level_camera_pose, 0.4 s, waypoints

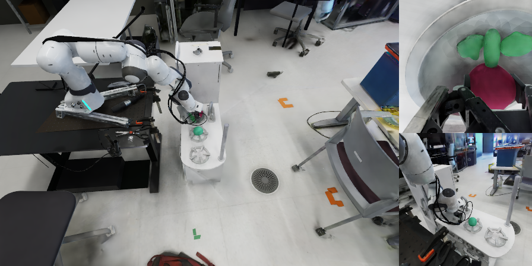R -27 1147 1028, 23 92 33, -43 -21 88, 53. Camera 1137, -1 80 60, 100 1 0
R493787507523592533457479588053

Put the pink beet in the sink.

R493789507524591532460479589013
